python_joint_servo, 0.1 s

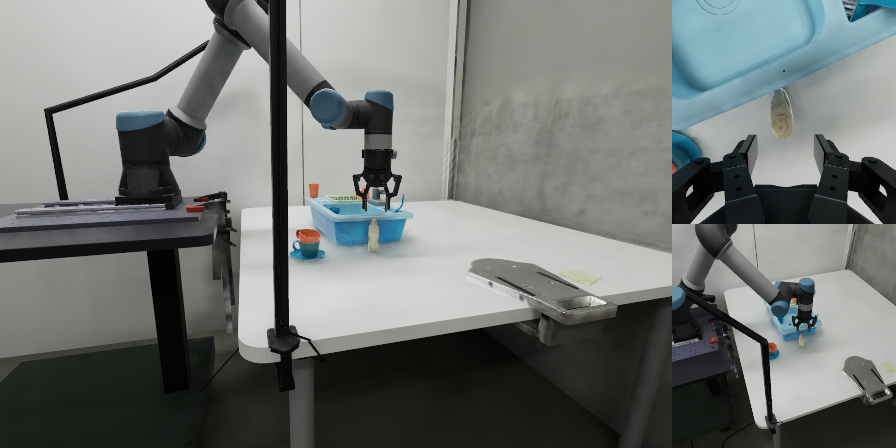R joints -209 -53 99 -136 -90 -97, 616 -191 136, 1 0 -100, 93 -37 1, 49. Camera 254 -1027 290, 27 94 -23, 96 -28 1
arm.servo_j([-3.652, -0.925, 1.723, -2.371, -1.568, -1.698])
arm.gripper.move(0.049)

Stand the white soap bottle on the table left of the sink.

arm.servo_j([-3.645, -0.894, 1.737, -2.416, -1.568, -1.760])
